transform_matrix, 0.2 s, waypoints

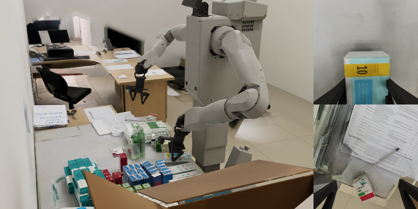R 359 -324 181, 16 7 -98, 42 -91 0, 89. L 329 206 35, 24 -11 -96, -21 -97 6, 47. Camera 960 1702 925, -32 -88 -34, -94 34 0
right matrix: 0.894 0.418 0.160 0.359 0.412 -0.908 0.071 -0.324 0.175 0.002 -0.985 0.181; gripper: 0.089
left matrix: 0.947 -0.215 0.238 0.329 -0.193 -0.975 -0.111 0.206 0.255 0.060 -0.965 0.035; gripper: 0.047

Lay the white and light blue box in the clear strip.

right matrix: 0.894 0.419 0.158 0.359 0.412 -0.908 0.076 -0.324 0.176 -0.003 -0.984 0.181
left matrix: 0.949 -0.217 0.229 0.323 -0.196 -0.974 -0.113 0.208 0.247 0.062 -0.967 0.020; gripper: 0.045
